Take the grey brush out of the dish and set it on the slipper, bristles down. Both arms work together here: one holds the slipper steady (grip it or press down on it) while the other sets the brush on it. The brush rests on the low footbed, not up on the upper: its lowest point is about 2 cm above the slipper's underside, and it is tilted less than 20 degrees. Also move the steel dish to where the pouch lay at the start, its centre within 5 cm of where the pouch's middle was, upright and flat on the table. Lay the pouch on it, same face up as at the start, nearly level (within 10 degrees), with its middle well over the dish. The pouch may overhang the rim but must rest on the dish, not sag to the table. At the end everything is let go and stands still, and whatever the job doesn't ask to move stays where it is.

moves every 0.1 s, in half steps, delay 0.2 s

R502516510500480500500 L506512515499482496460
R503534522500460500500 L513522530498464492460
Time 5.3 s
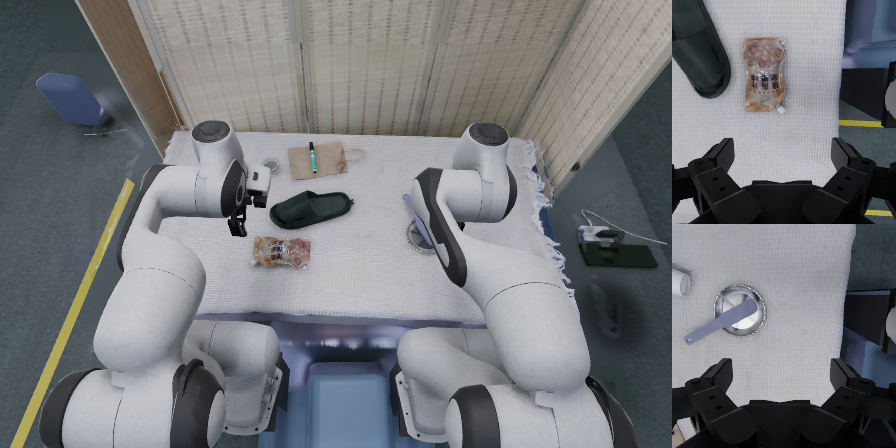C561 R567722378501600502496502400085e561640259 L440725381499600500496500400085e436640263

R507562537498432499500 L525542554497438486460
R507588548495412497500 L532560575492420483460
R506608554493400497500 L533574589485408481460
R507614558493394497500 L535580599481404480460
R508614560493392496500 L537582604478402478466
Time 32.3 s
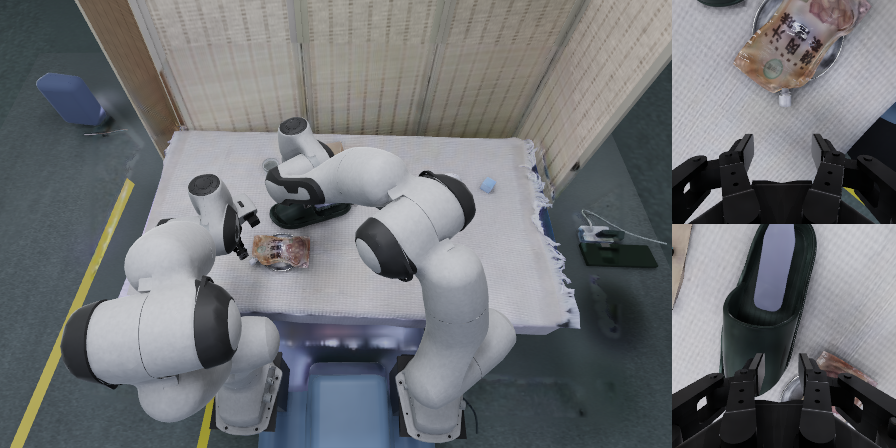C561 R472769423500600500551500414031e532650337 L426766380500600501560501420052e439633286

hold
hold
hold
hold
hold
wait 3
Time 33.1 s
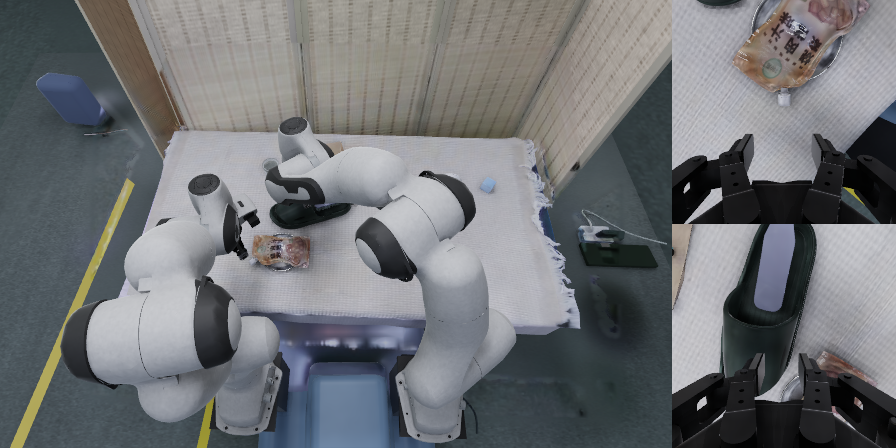C561 R472769423500600500551500414031e532650337 L426766380500600500560500420052e440633286

hold
hold
hold
hold
hold
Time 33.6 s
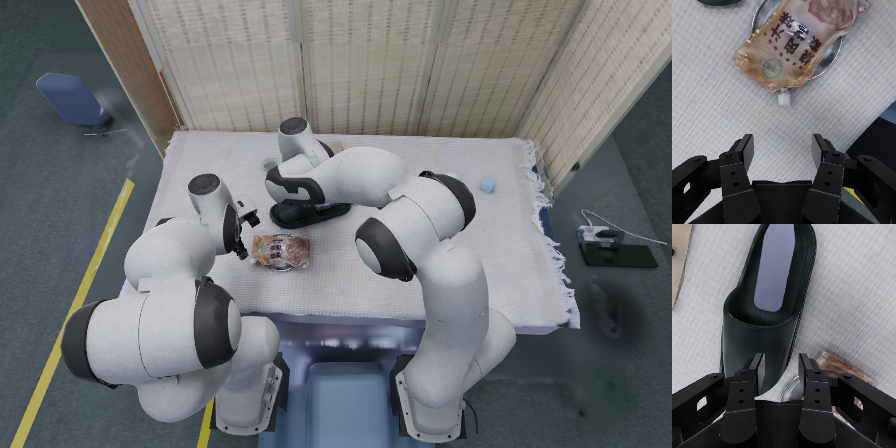C561 R472769423500600500551500414031e532650337 L426766380500600500560500420052e440633286

hold
hold
hold
hold
hold
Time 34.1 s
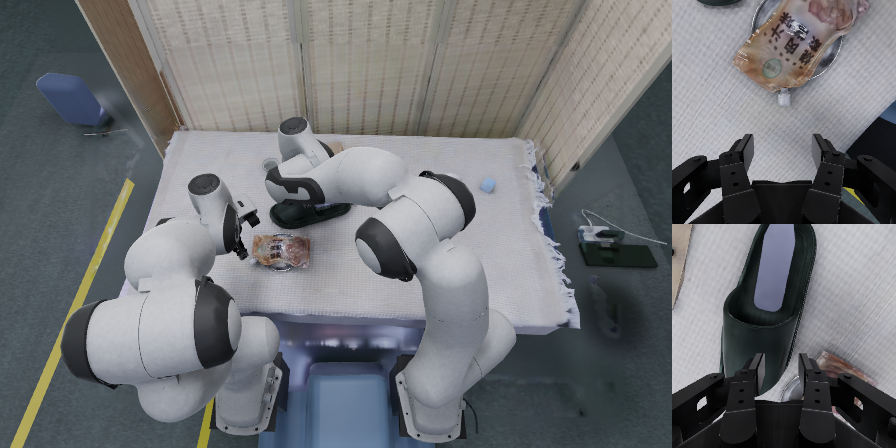C561 R472769423500600500551500414031e532650337 L426766380500600500560500420052e440633286

done
